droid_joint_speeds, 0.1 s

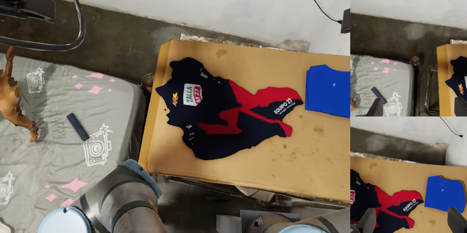R joints -72 -55 -112 -77 83 14, 377 -291 418, 48 1 -88, 3 -100 1, 88. L joints -46 -53 -110 -86 72 41, 373 292 424, 48 -1 -88, -2 -100 0, 88. Camera 77 0 762, 34 6 -94, 7 -100 -4

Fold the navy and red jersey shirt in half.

[0.20, -0.33, 0.12, -0.02, 0.00, 0.30, 0.00, 0.00, 0.00, 0.00, 0.00, 0.00, 0.00, 0.00]
